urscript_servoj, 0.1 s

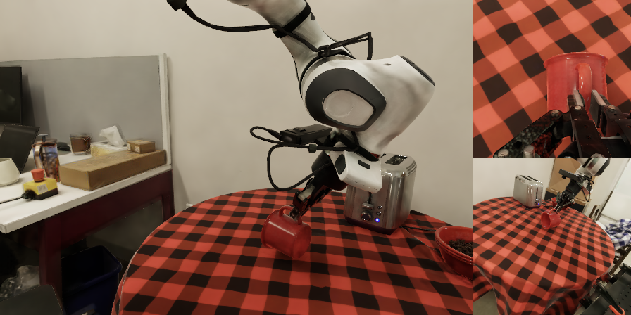R joints 9 33 -24 -107 52 117 43, 603 -18 127, 1 55 -84, 100 1 2, 13. Camera 129 -316 384, 68 70 -24, 72 -70 1
servoj([0.1648, 0.5686, -0.4247, -1.8732, 0.9069, 2.0490, 0.7589])
rq_move(217)

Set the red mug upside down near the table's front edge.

servoj([0.1628, 0.5710, -0.4252, -1.8704, 0.9045, 2.0327, 0.7757])
rq_move(254)
